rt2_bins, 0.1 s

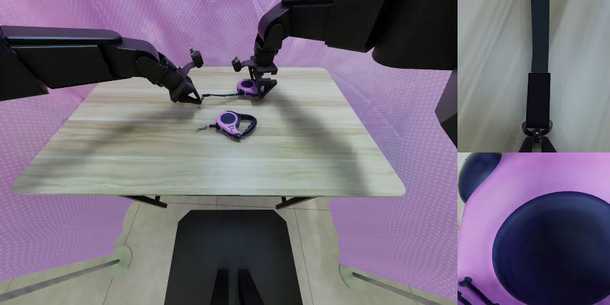R 682 -91 22, -1 1 -100, 99 16 -1, 92. L 598 128 32, 19 -54 -82, -94 -34 1, 6. Base. Camera 219 23 327, 50 0 -87, 0 -100 0

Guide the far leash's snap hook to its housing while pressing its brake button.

0 129 131 128 128 127 128 126 130 120 128 119 127 128 255 128 128 128
